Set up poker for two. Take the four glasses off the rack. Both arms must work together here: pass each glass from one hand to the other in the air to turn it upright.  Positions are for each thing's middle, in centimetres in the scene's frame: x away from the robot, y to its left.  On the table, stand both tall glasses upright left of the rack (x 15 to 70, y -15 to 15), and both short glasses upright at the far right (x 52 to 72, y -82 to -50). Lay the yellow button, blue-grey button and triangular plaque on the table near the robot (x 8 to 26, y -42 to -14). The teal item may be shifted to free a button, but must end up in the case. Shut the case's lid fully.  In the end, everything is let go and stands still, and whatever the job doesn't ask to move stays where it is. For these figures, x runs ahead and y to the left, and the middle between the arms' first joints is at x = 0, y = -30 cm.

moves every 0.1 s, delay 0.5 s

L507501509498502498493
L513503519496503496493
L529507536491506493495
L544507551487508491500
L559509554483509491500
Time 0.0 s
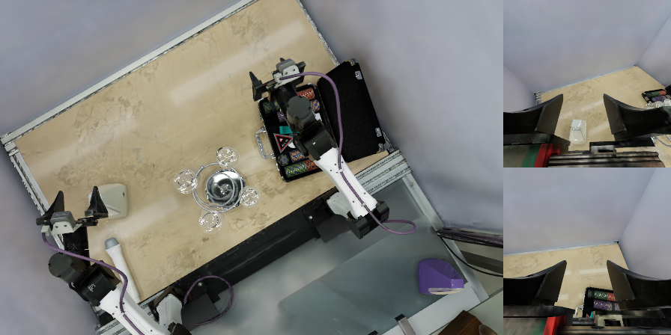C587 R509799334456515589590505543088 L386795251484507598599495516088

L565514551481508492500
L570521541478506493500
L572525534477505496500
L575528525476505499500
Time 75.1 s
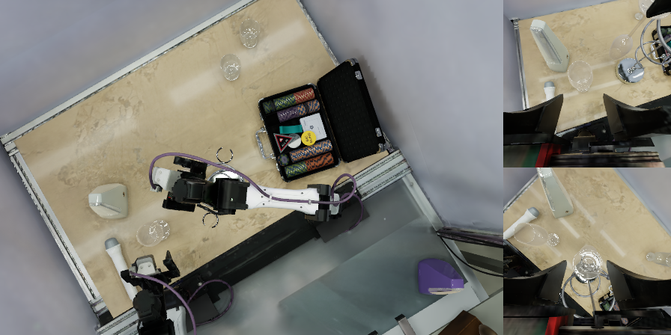C587 R449825257433571521524494597087 L427839204477552583596500527087

hold
R500498500
hold
hold
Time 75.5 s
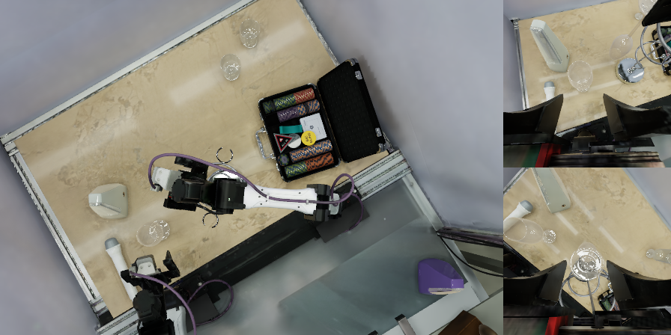C587 R450828257436573522524492597087 L427839204477552583596500527087

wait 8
R500498500
R500498500
R500498500500500501472
R500497499500500501472
R499497500500500501479
R499496500500500501488
R500496500500500501488
R499496500500500501488
R499496500
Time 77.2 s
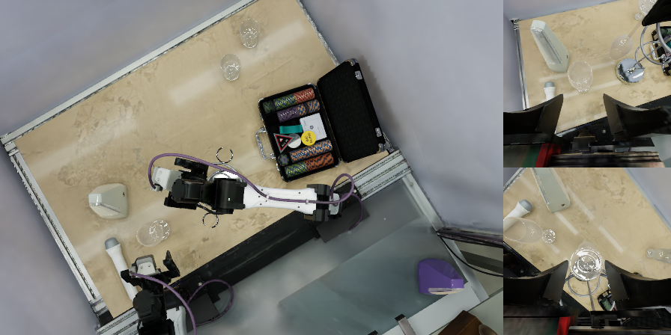C587 R450828257436574522524492597071 L427839204477551583596500527087

R499496500
R499496500
R499496500
R500496500
R500496500
R499496500
R499497500
R499497500
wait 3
R500496502500500502490
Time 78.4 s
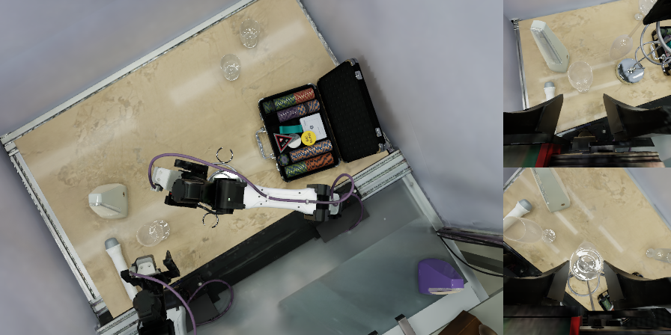C587 R450828257436574522524492597071 L427839204477551583596500527087

R500492504500501503490
R498489505500501504490
R496487505500501505490
R492487506500501505490
R488489507500501505490
R485494507500501504490
R482502506
R480510506
R480512506500501499490
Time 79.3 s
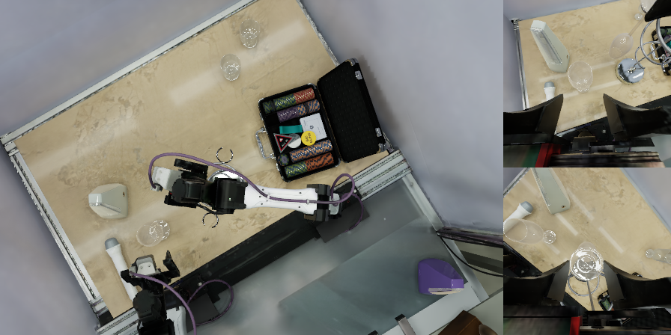C587 R450826258435572523525492597071 L427839204477551583596500527087

R478511507500501500490
R476508508500501501490
R474506510500501502490
R474507510500501502490
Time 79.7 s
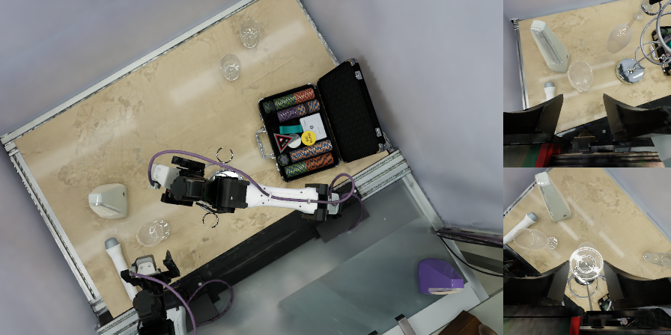C587 R446821259431568523526493596071 L427839204477551583596500527087

R483510507
R491510505
R497509503
R498507502
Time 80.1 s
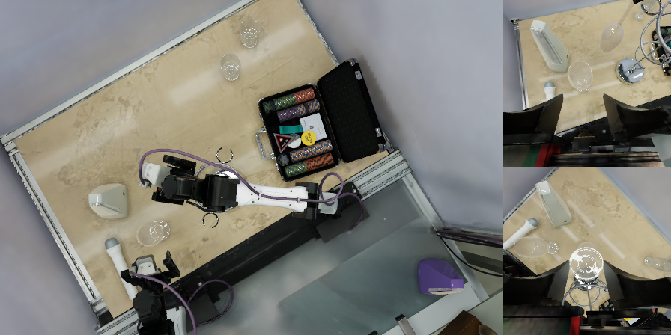C587 R439822260429566524527494596071 L427839204477551583596500527087

R498507502
R498507502
R498507502
R497506502
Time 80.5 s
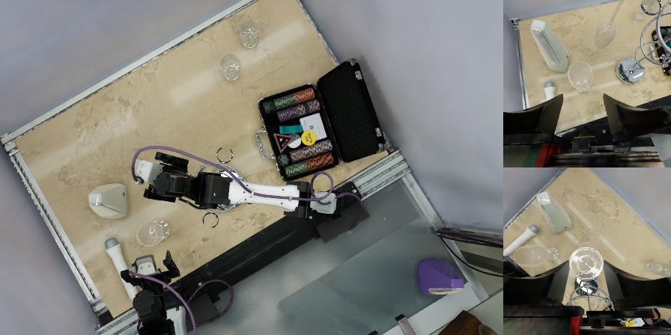C587 R435823262429566525528494596071 L427839204477551583596500527087

R497506501
R498505499
R499501499
R500497499
R500496499
R500496499
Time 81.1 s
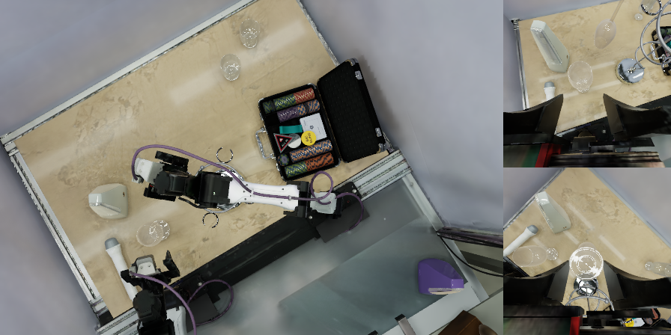C587 R435824263429566525528494596071 L427839204477551583596500527087

R500496499
R500496499
R500496499
R500497499
R500497499
R501498499
R501498500
R501498500
R501498500
R501498500
R501498500
R499488504499500505490 L501494505500499495500
R497479508498499508490 L502488510500498490500
R493459516497499518490 L502474523501495479500
R490441524495499526490 L503465533502492469500
R488431527494501535490 L502458542504491461500
R486430525493503539490 L503456547506492456500
R486444518491505540490 L501455548507491454500
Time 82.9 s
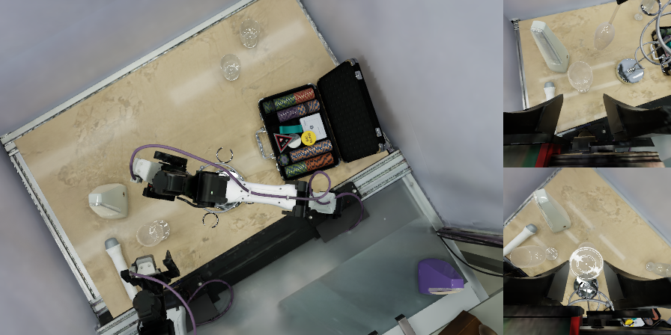C587 R434824262429566523527495596071 L427837205478552583596498527087

R484454512489506541490 L500454549508492452500
R489463509487506542490 L499455549508492452500
R496464509486506543490 L497454547508491451500
R509460508486506545490 L498455546507492451500
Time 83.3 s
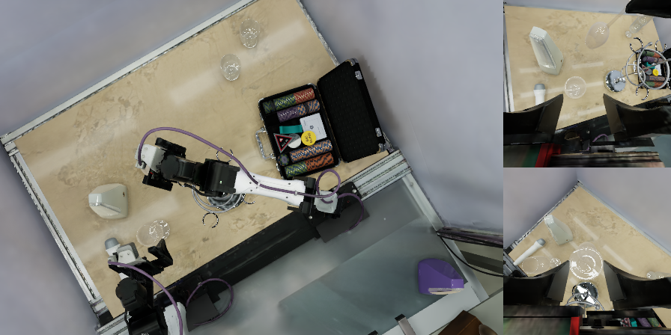C587 R433810272416548524530505595071 L424825216485557581588470537087

R520453506486505548490 L498456546505492450500
R534450501487503550490 L499458545503493450500
R543449498488502551490 L500460545501493449500
R550453495489500549490 L499465539500494453500
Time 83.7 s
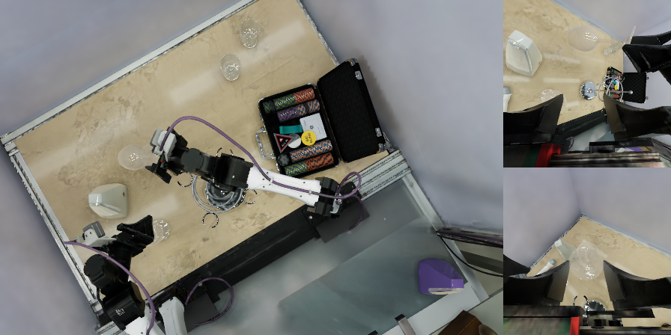C587 R432807275407524526532524592071 L420813233501555583563435543087

R553458492490498545490 L500470534498495457500
R547463492492497538490 L501476524498497466500
R540467493494497531490 L501480517498499473500
R525472495496498523490 L504487508499500482500
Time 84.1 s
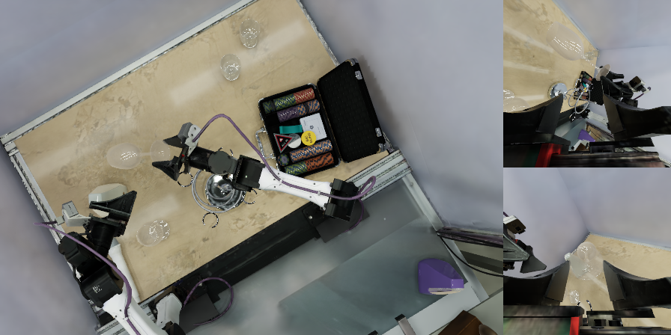C587 R440804276405495531526545585071 L417802249516548586525413544087

R515481497497498515490 L505491502500501488500
R508489499497499509490 L505495498500501492500
R504497501497499505490 L505496498500502495500
R503502502497500503490 L505498497500502496500
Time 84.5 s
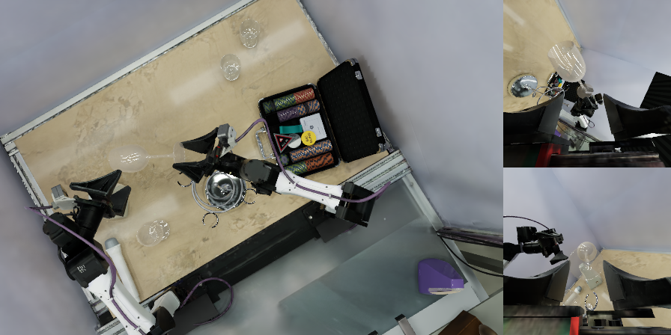C587 R453798274411467532508558581071 L415795259525542587492411545087

R502503502497500502490 L505499497499502496500
R501504502 L504499497499502497500
R501502502 L503500498
R500501502 L502501498
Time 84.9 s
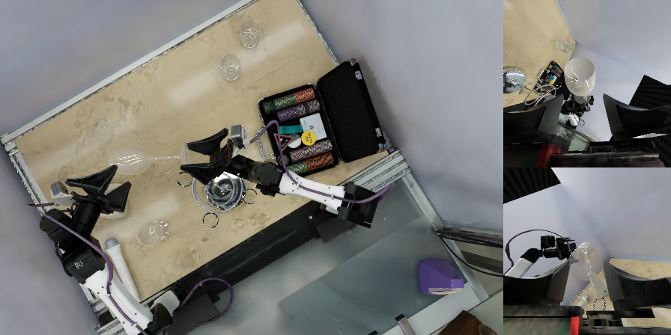C587 R456793273415457531501558581071 L415793261527540587485412545087

R500502502 L501501498
R499502502
R499502501
R499502500
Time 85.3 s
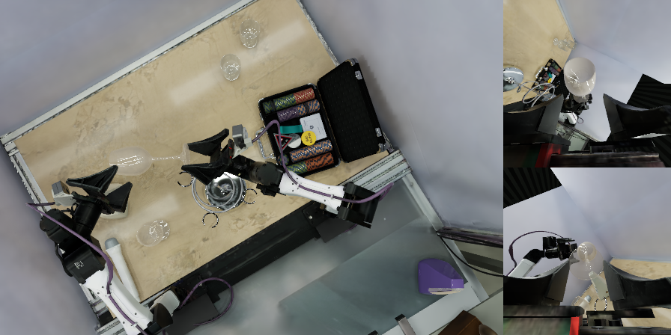C587 R457793273416456531499560580071 L416793260530539587483412545087

R499502500 L498501500
R499502500 L498501501
R499502500 L498501501
R499502500 L498501501
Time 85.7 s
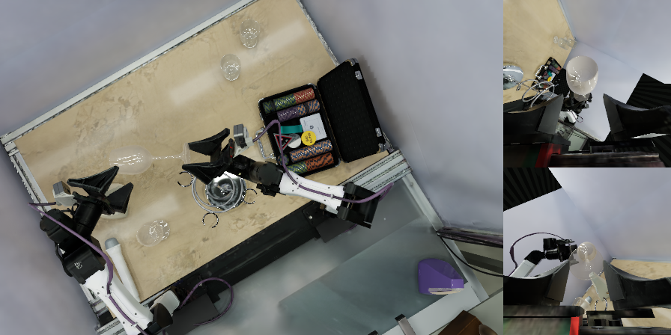C587 R457793274416456532499560580071 L416793260531539587483413546087

R499502500 L498501501
R499502500 L499501500
R499502500
R499502500
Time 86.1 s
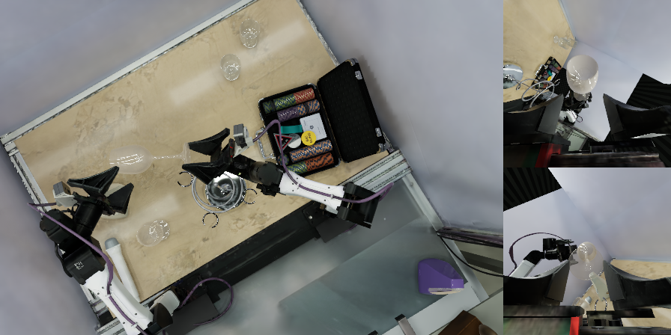C587 R457793274416456532499560580071 L416793260531540587483413546087

R499502500
R499502500
R499502500
hold
R499502500 L503504507502502501500
R499502500 L506507513504505502500
R499502500 L509511521505508502500
R499502500 L513515527505511501500
L515517530504511500500
L516517530502510500500
L515513526501509500500
L514509523501508500500
L509502515502505500500
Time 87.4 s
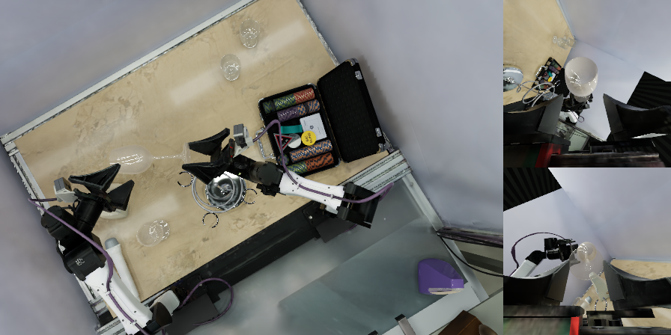C587 R457793274416456532499560580071 L418794264534538586486411544087

L507496508503503501500
L505493503503502501500
L504493502503502501500
L504493502503502501475
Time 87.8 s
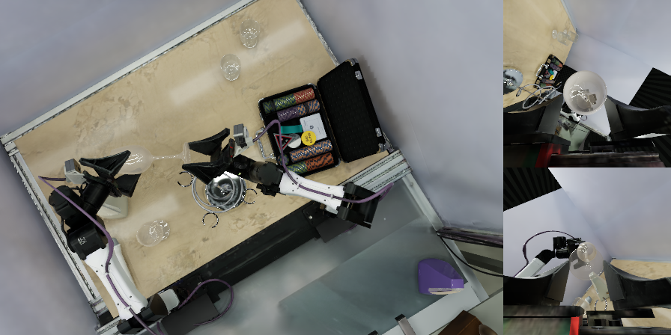C587 R457793274416457533500560580071 L421801272542538582489412547087

L504495502503502501475
L504496502503502501482
L504497502502502501486
L504497502502502500486
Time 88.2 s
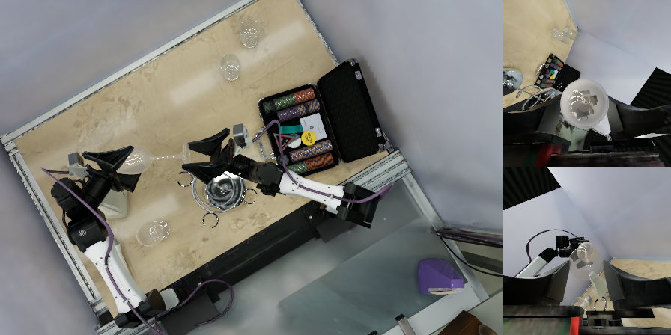C587 R457793274416457533500561580071 L422801274543538582489412547087

L504497501502501500486
L503497500
L503498500
L503499499
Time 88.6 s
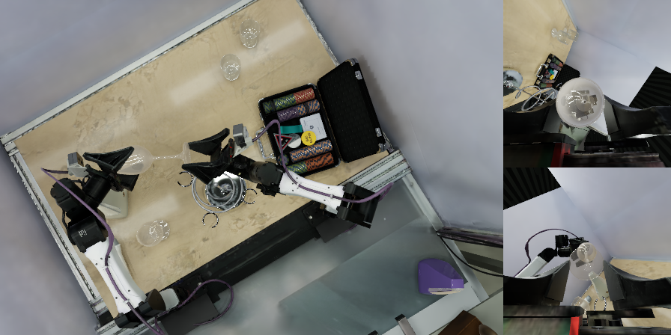C587 R457793274416457532500560580071 L422801274543538582490412546077

L502499499
L502499499
L502500499
L502500498
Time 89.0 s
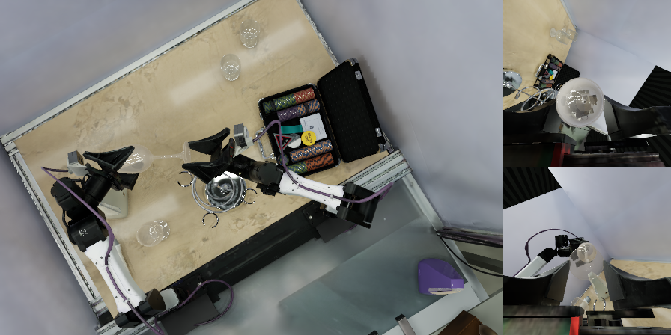C587 R457793274416456533500559580071 L422800274544537582490411545077

L502500498
L501499498
L501498497
L501498497
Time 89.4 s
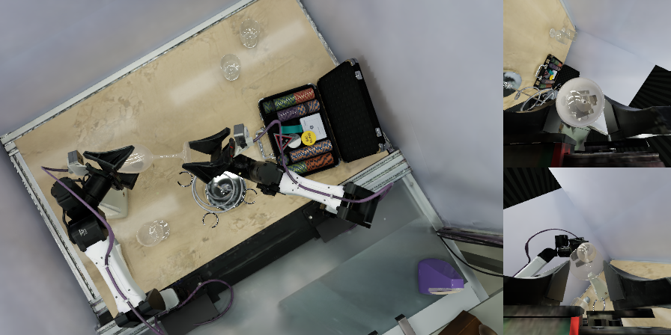C587 R457793274416456533500559581071 L422800275544537582490411545077

L502498497
L502498497
L501498497
L501498497
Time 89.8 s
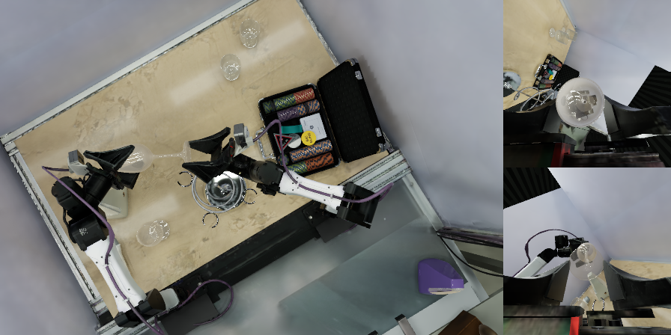C587 R457793275416456533501559581071 L422801275544536582490411545077

L501498498
R500500499499499500517 L501498498
R500500499499499500517 L501498498
R500500500500500500515 L501498498
R500501501503501499500 L497499498
R500501501504502498500 L493501499
R500501501504502498500 L493502500498498499490
R500501502504502498500 L494503501498498499490
R500501501504502498500 L495502501
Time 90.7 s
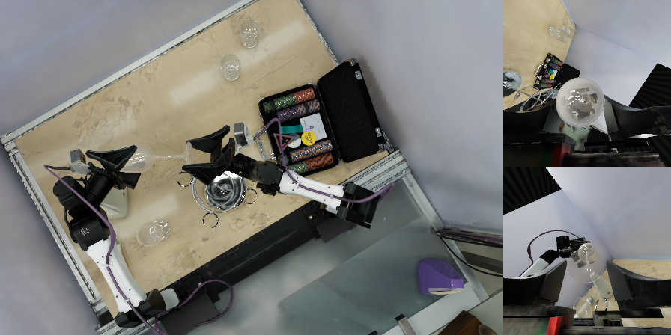C587 R458793274416456533498563578087 L425800274546536581492410544077

R500500501503502499500 L495502501
R508505497501501499500 L495501501
R517509494500500498500 L496501502
R528521499497501494478 L495507506500498505490
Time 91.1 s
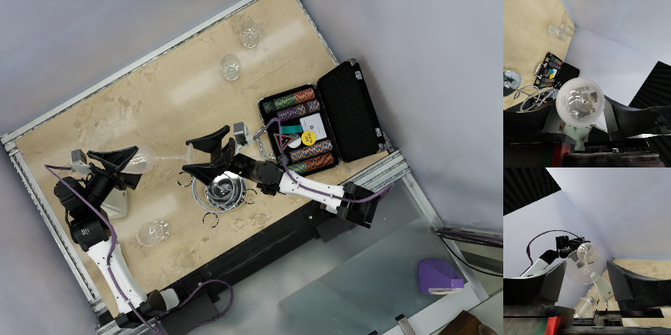C587 R458793274416456533498562578087 L425800274546536581492411544077

R537529506496503489478 L494514510501497509490
R543544522491506480484 L488529518503496520490
R545561538487509472500 L483542525504495529490
R546576542484510464500 L477556530504494538490
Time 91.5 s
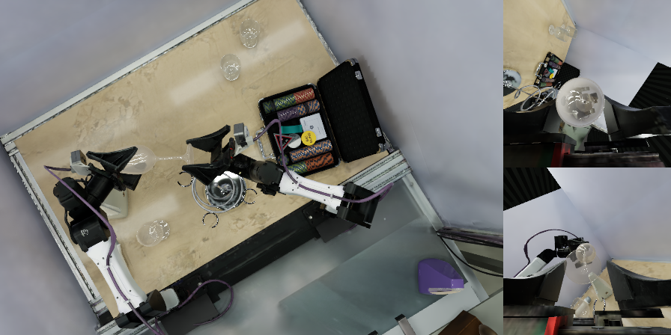C587 R458794274416457533500560580087 L424800274545536581491411545077

R546588539482510459500 L475564533503494543490
R548594530481508454500 L471565533502494547490
R552595524482506451500 L467564533502494549490
R560588514482504451500 L463560530501494551490
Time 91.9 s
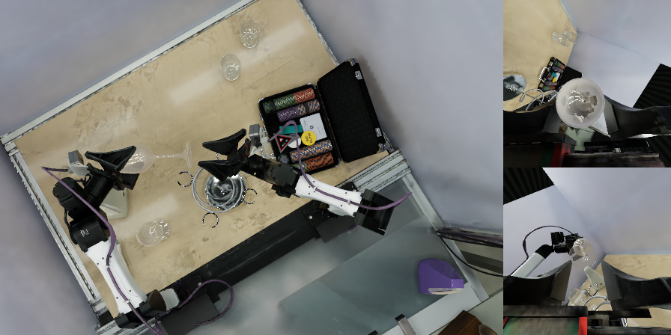C587 R472799279415467540513562578066 L421804275538540583500410543077

R566575507482503454500 L461557527500494551490
R572568499481502456500 L460551522498494552490
R575566494479502458500 L459547519496494552490
R576568491476503458500 L459542514494494551490
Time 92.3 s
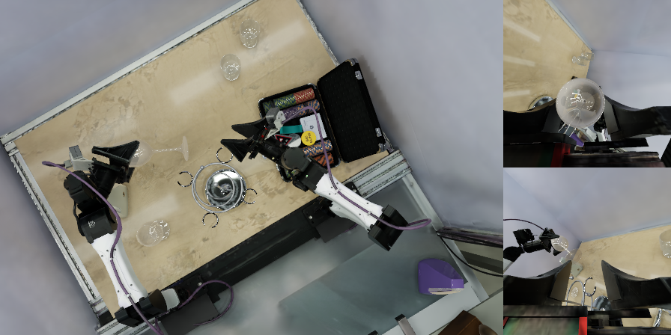C587 R487821294417507555547560564066 L416820281518550584531416543077

R575569490474504459500 L458539511493494551490
R574570491473505460500 L460534505491494549490
R574567493474506460500 L462529502490493547490
R568558496478506464500 L468528501492494539490
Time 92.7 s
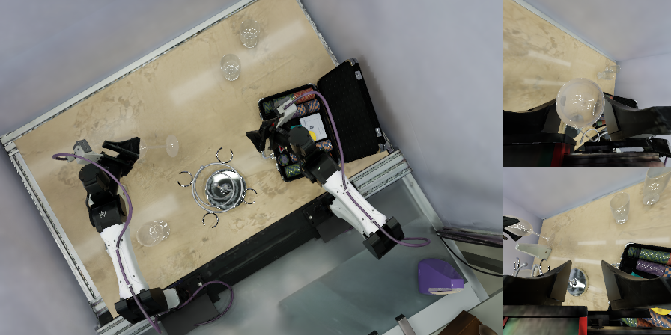C587 R508840299433549556575543551066 L408836285493556582563439548077

R560548498482505467500 L473529501494494532490
R548533499487503474500 L480529502497495523490
R538522500491503480500 L486527504499496516490
R525510500495502487500 L491520507501497511490
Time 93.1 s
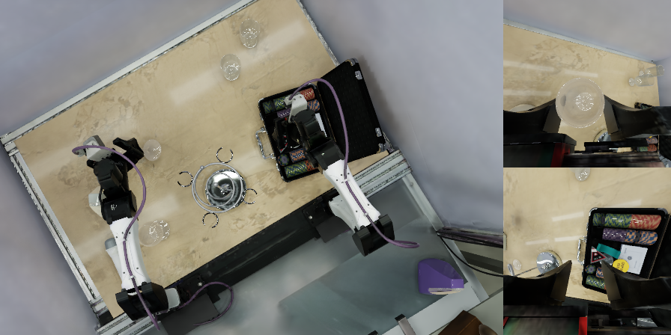C587 R529861298462583541590522537066 L400847284469557576581474553077

R516503500498502492500 L494515508502497508490
R509499500499502495500 L496511507502497507490
R507498500500502497500 L498511505501497506490
R506498500499502497500 L499511503500498505514
